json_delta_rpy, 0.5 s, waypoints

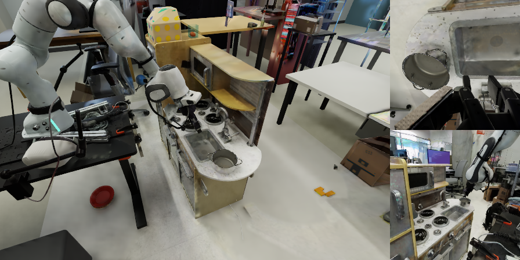R 662 -263 173, 34 -17 -93, 7 99 -15, 30. Camera 389 -976 786, 26 73 -63, 94 -34 -1

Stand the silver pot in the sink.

{"arm": {"position": {"x": 87.7, "y": -75.6, "z": -63.1}, "rotation": {"roll": -3.2, "pitch": -4.6, "yaw": 10.7}}}
